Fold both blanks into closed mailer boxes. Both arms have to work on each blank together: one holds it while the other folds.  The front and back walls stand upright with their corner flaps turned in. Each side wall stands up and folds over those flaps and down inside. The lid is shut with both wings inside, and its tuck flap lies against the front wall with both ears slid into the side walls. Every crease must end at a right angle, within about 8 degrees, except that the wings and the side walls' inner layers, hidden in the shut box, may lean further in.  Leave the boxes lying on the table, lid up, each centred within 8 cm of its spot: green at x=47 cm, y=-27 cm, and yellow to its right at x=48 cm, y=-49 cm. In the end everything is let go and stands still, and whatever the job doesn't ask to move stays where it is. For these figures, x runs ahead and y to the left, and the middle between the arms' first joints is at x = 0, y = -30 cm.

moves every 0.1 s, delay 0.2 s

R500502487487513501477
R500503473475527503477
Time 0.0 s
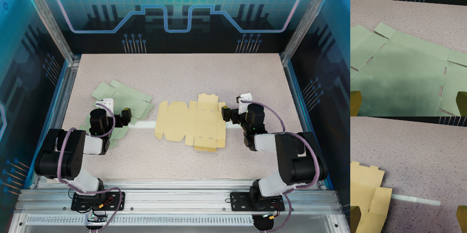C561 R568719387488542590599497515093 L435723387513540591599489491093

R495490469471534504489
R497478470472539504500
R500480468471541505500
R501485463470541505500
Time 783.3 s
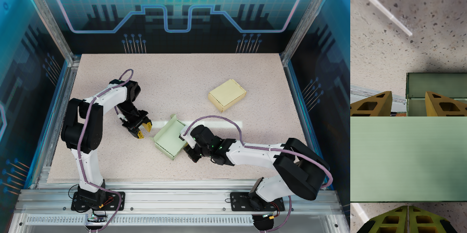C561 R513730342450577540564502577000 L469728355540586468563499578033

hold
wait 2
L500499504
L499499508
L509499520500499501500
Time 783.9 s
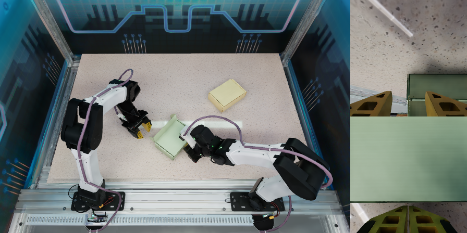C561 R513730342450577540564502577000 L469728355539586468563500578033

L519499529
L528499535501499502500
L532500533
L533500528499499503500
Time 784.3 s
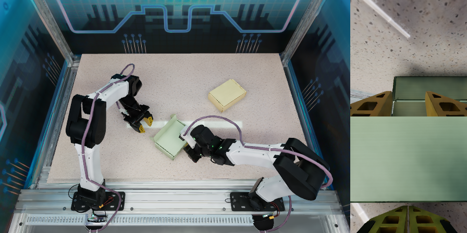C561 R513730342450577540564502577000 L472728366539587471563498578033

L533500526499499503500
L531501526499498503500
L532501526499498503500
L527502517498498503500
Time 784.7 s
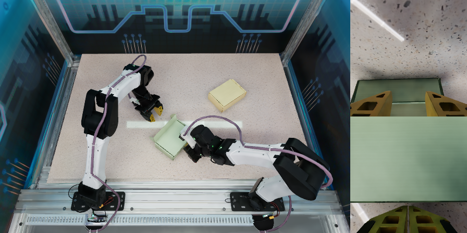C561 R513730342450577540564502577000 L483728378538588473564496577033

L523503507498498502500
L513503496496498502500
L508502495497499502500
L506502497
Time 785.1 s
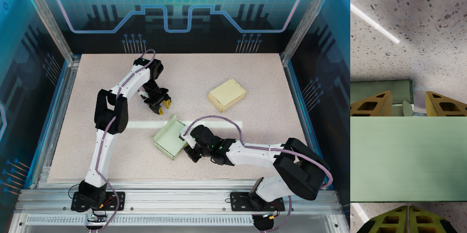C561 R513730342450577540564502577000 L489728384538589475564495577033

L506502497
L506502497
L506502497
L505502498
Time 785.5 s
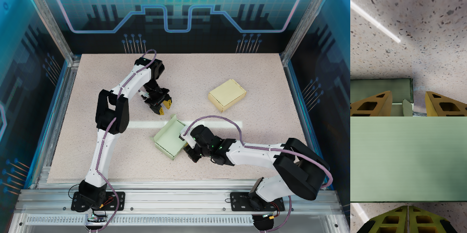C561 R513730342450577540564502577000 L490728384537589474563497577033

L503502499
hold
hold
hold
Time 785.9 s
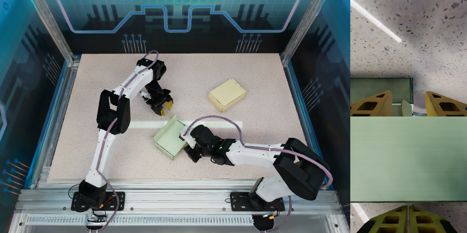C561 R513730342450577540564502577000 L491728383536589473563498578033

hold
L504500500500499500505
L508500500501498500505
L510501498
L512502496
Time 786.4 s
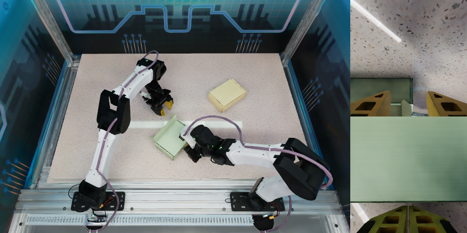C561 R513730342450577540564502577000 L491728383536589473562498578036

L511502496
L509503495
L507502495
L507499497
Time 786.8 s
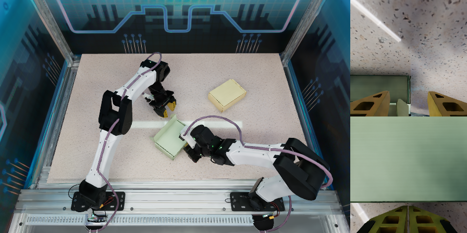C561 R513730342450577540564502577000 L494729381536589472562500578037

L507496498503500498500
L508494498503500497500
L506494498503500498500
L504493498503500498500
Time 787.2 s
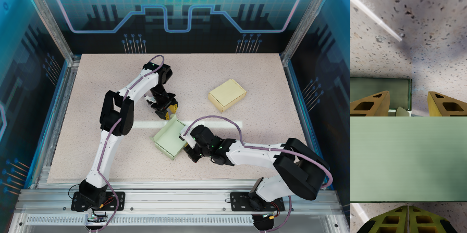C561 R513730342450577540564502577000 L496731379535589471562501579037

L503492499503500497500
L502491500503500497500
L502490501503500497500
L502489501504500497500
